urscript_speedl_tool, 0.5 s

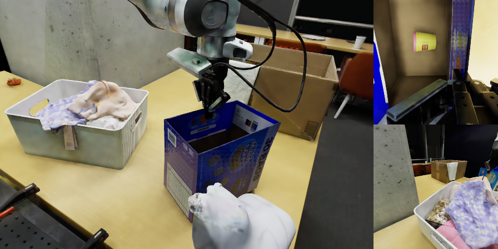R 78 337 600, 0 100 1, -54 0 84, 5. Camera 558, 3 53 85, 100 -5 0

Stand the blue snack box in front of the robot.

speedl(in_tool([0.121, 0.047, -0.021, 0.01, 0.00, -0.28]), a=5)
rq_move(255)
